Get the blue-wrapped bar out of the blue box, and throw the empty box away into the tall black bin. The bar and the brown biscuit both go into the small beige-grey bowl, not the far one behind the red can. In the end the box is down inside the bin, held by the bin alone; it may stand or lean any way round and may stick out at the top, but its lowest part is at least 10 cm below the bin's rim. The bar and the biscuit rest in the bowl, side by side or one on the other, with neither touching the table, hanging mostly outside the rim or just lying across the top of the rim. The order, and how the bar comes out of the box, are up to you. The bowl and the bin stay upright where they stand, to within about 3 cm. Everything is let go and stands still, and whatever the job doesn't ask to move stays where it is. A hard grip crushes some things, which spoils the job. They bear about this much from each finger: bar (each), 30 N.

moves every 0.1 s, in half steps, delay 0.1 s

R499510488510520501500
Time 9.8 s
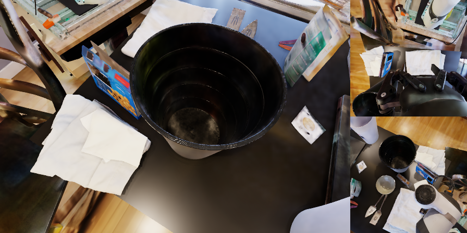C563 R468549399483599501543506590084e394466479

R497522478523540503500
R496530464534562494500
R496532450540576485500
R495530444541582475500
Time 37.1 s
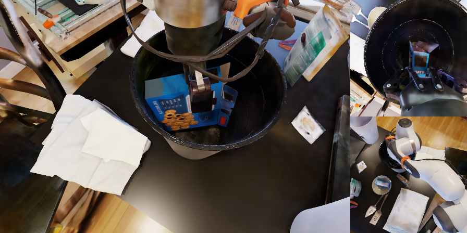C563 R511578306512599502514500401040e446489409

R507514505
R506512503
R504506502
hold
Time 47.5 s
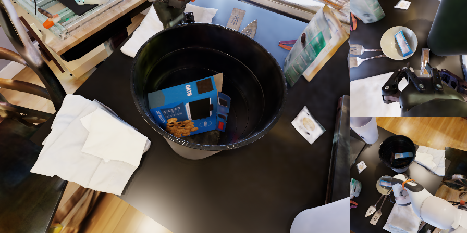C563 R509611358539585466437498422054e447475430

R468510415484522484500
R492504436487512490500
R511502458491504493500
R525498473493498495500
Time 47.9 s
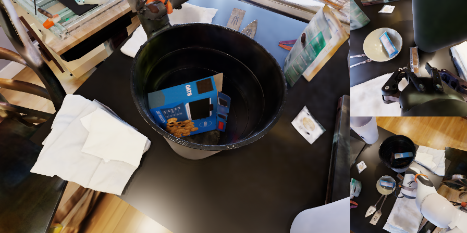C563 R501613350539582458429498429054e449475431

R530494478493498495500
R525492477495498495500
R521490475496498497500
R515492478
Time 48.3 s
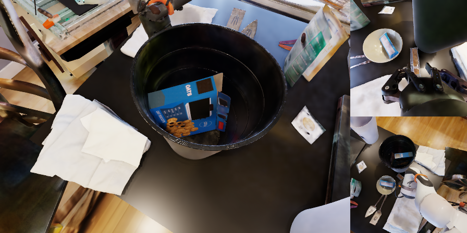C563 R503613349541581458430498429054e450476431

R510496485
R505500491
R502504500
hold
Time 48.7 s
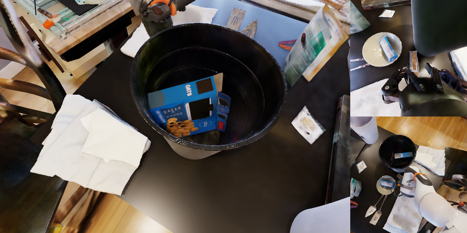C563 R505612346541580457430497428054e451476430

hold
hold
hold
hold
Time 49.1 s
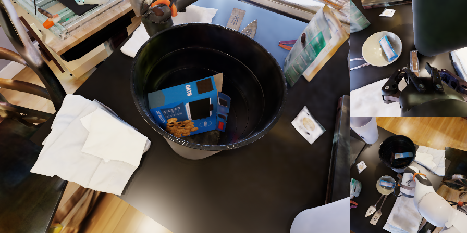C563 R505613347541580457430497428054e451477430

hold
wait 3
R503522494
R508548487
R514566482
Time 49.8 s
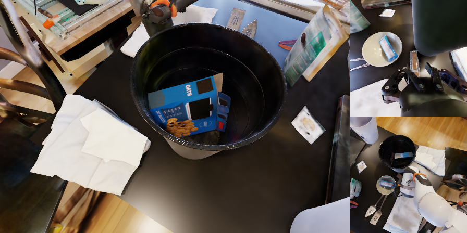C563 R505613347542580457430498428054e452477430

R516578480
R517574478
R517566478
R515552478e549542488
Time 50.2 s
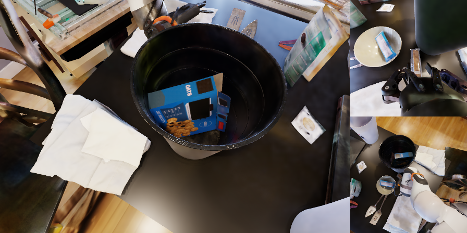C563 R507624345542581458430499428054e458482427

R513542478e544536495
R510528483
R511516489
R507508491498502500494
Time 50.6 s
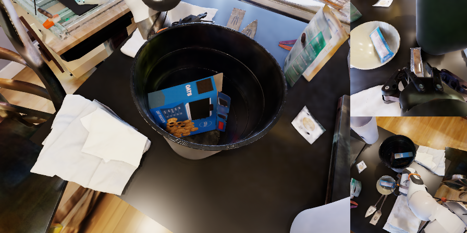C563 R508629344542581458431498428054e462486426

R503502490498502498494
R501502492498502498485
R501504494498502498490
R502504496500502500475
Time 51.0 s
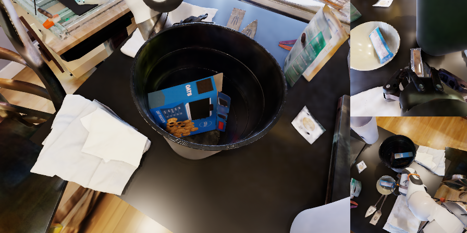C563 R508628343542580457430498428037e463487426

R502504498500500500483
R502504498500500500485
R502504500500500500495e511504507
Re509504507
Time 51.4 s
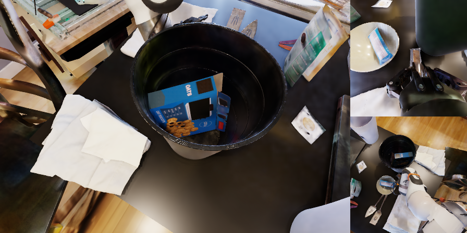C563 R508629342542580457430498429023e463487426

hold
hold
hold
hold
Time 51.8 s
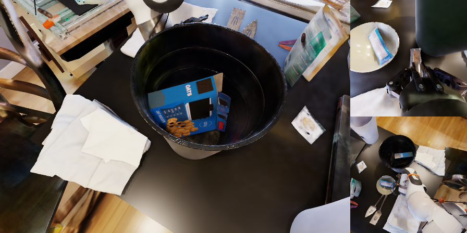C563 R509629342542580457430498429022e464487427

hold
hold
R498502502
R498502502
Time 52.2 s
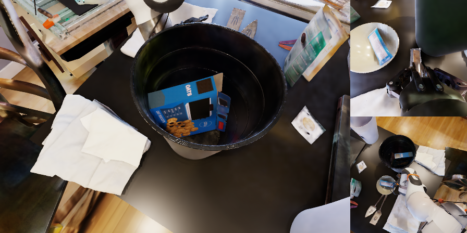C563 R509629342542580457430498429022e464488427

R498502502
R498502502
R498502502
R498502502
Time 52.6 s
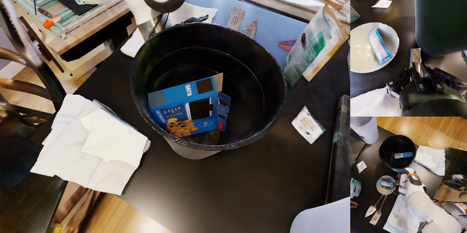C563 R509629342542580457430498429022e464487427

R491490509498488500500
R482478514496478500500
R467452528494464501500
R452426540494456503500
R450396552491450507500
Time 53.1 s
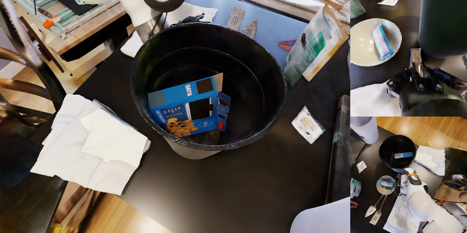C563 R506628344545581462442495419022e461485428

R459368557489446507500
R487356560485442508500
R505356562481440510500
R531374559479438513500
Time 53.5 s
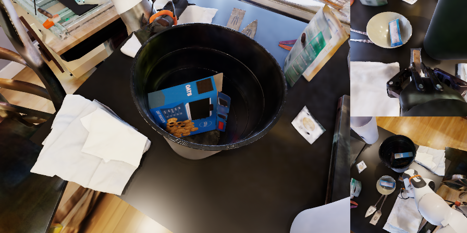C563 R503616350549583473470487405022e451476432

R547394553480436515500
R570418544480436517500
R587436538482436516500
R607454531484436520500
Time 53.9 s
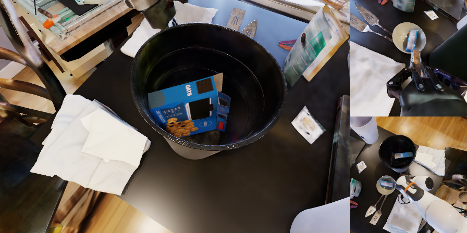C563 R513606358549586485506479402022e446471437

R621466522488436520500
R625474501491440525500
R623486485491444529500
R605494467491454529500
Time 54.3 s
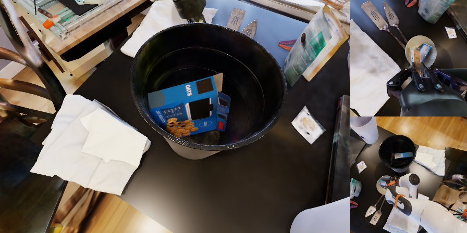C563 R530604365539592499542481411022e450473438

R591498457491462527500
R569506455490472521500
R555512455492480515500
R540520461493488505500
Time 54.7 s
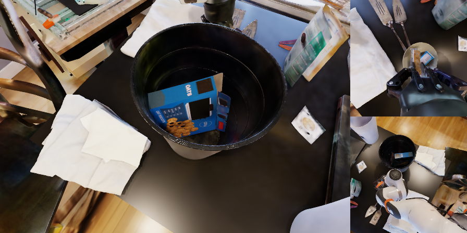C563 R539608364524597503560488421022e460479437

R528526466494494499500
R523522471496496497500
R523514473495496493500
R527496473493496491500
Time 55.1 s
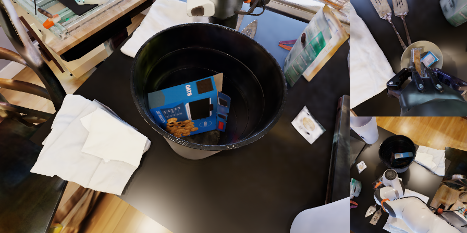C563 R539617363519598503562491422022e465483435

R527484475495498489500
R526480479495498489500
R524480479495498489500
R524480479495498489500
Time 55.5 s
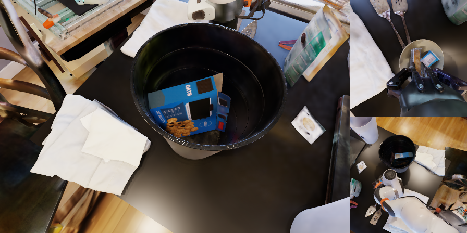C563 R539617362519598503562490422022e466485434

R524480479495498489500
R522480481495498491500
R516482486495498493500
R509486491
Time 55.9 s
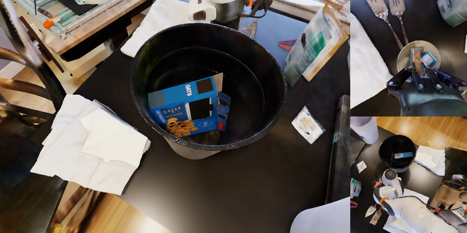C563 R542616361522597502562487422022e466485434

R503492496
R500496500
R498496502
R498496504
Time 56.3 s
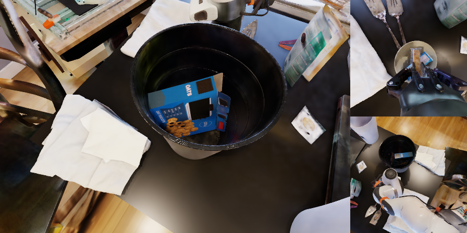C563 R543615359524597500562485423022e466485434

R498496504
R498496504
R498496502
R498496502
R498496502
R496496502
R496498502
R496498502
R497500504
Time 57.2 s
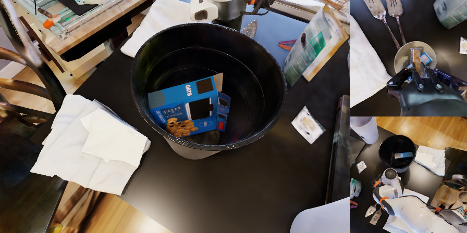C563 R543614359524597500562485423022e466485434

R497502504
R495502505
R495502505502500502514
R497500504502500502514
R498500502502500500512
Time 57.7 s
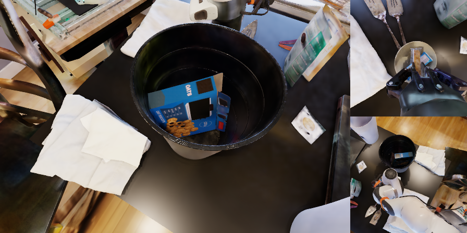C563 R543615359524597501562485423033e466485434

hold
R496478502
R494456503
R492434503
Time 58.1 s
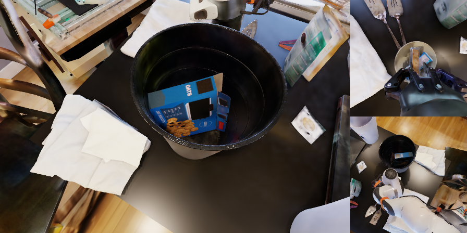C563 R543613359525597501562485423036e464483435

R489418505
R490404515
R493398525
R498394536
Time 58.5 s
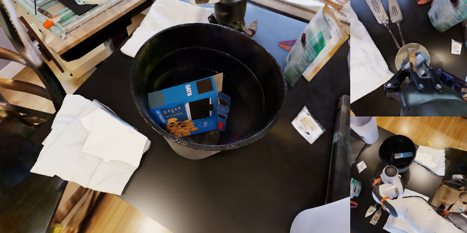C563 R543600360526597501562484423036e459478438

R501390542
R501408538
R498426531
R494458517
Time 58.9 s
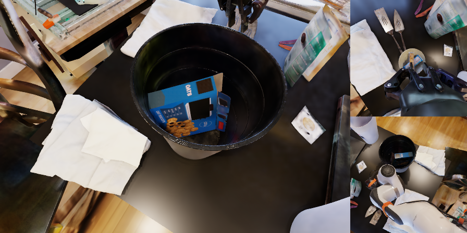C563 R545584365526596502562484424036e453473442

R491484507499502506500
R492500499499502506500
R494506497499502506500
R496506497499502506500
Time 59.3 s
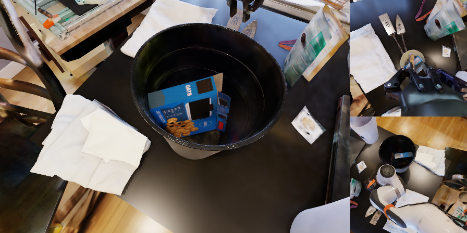C563 R544582367526596502563485423036e450471443

R497504494499502506500
R500502496
R503502496
R505502493
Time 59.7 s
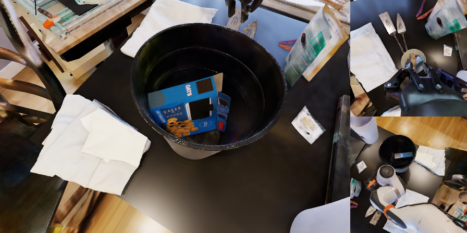C563 R543582367524597502562486423036e450471444

R505502493
R505502493
R505500493
R505502493
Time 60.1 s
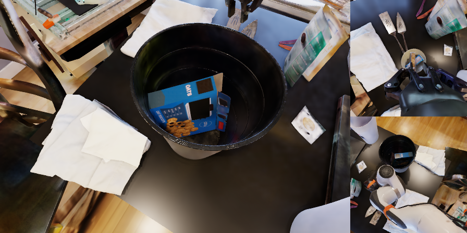C563 R543582367524597502562486423036e450471444

R505502495
R504502498
hold
hold
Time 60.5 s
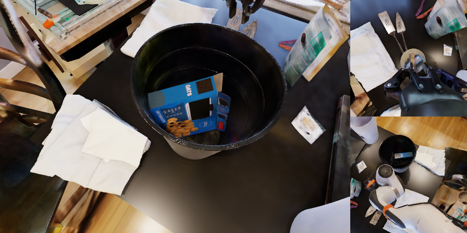C563 R544582366523597501562486423036e451472443

hold
hold
hold
hold
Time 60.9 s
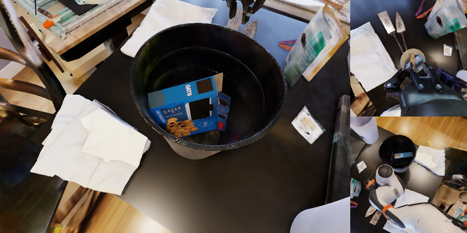C563 R544583366523597501562486423036e451472443

hold
hold
hold
hold
